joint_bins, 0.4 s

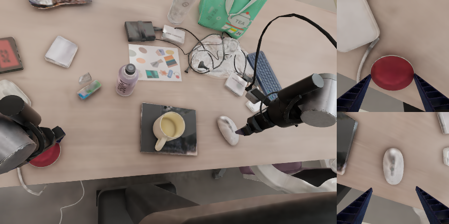R joints -46 -86 53 -128 -78 77 -59, 251 -300 118, 0 0 -100, 42 -91 0, 91. L joints -31 94 -64 -121 70 50 10, 202 367 37, 0 0 -100, 58 -82 0, 90. Camera 154 202 702, 23 -32 -92, -7 -95 31

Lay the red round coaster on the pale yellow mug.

128 128 128 128 128 128 128 227 92 101 145 87 127 191 68 177
